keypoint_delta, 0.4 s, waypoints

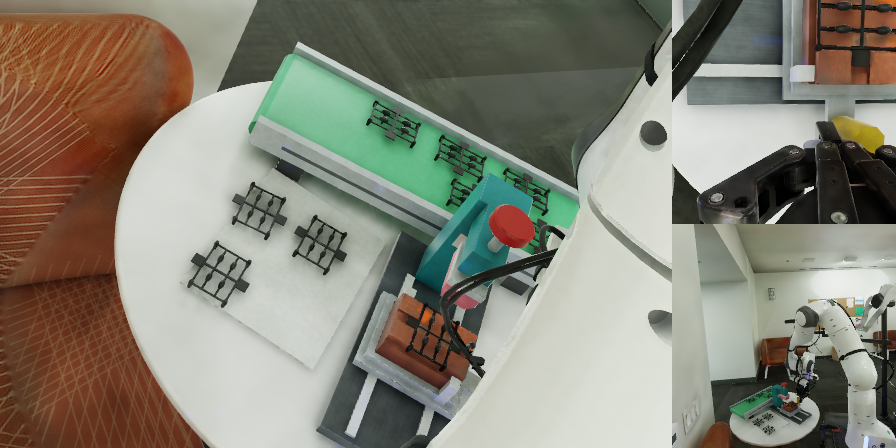R 456 642 452, -16 97 19, 33 -13 94, 0. Camera 702, 30 69 66, 92 -40 0

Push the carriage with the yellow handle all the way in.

R511501534497498500495500491
